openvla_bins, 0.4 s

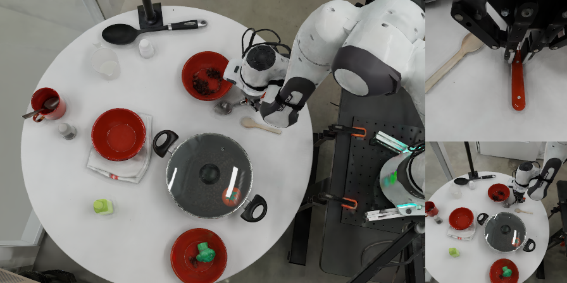R 115 -132 1482, -1 21 98, -37 -91 19, 16. Camera 1437, 1 -21 -98

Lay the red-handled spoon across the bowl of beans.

128 128 127 128 128 127 0
